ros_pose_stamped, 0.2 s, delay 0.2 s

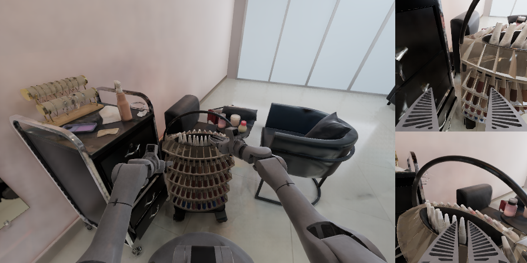R 612 -56 787, 81 49 -31, 52 -85 0, 19. L 516 231 690, 77 2 -64, 1 -100 -1, 119. Base. Camera -115 23 1314, 83 1 -55, 1 -100 1
right_pose: {position: {x: 0.6116, y: -0.0556, z: 0.7870}, orientation: {x: -0.780, y: -0.220, z: -0.564, w: 0.157}}
right_gripper: {position: 0.0188}
left_pose: {position: {x: 0.5162, y: 0.2313, z: 0.6900}, orientation: {x: -0.905, y: -0.001, z: -0.426, w: 0.008}}
left_gripper: {position: 0.1191}
base: {forward: 0.0000, left: 0.0000, turn_left: 0.000}

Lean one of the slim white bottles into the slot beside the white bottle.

right_pose: {position: {x: 0.6294, y: -0.0445, z: 0.7823}, orientation: {x: -0.778, y: -0.220, z: -0.565, w: 0.164}}
left_pose: {position: {x: 0.5162, y: 0.2313, z: 0.6898}, orientation: {x: -0.905, y: -0.001, z: -0.426, w: 0.008}}
base: {forward: -0.0001, left: 0.0000, turn_left: 0.000}
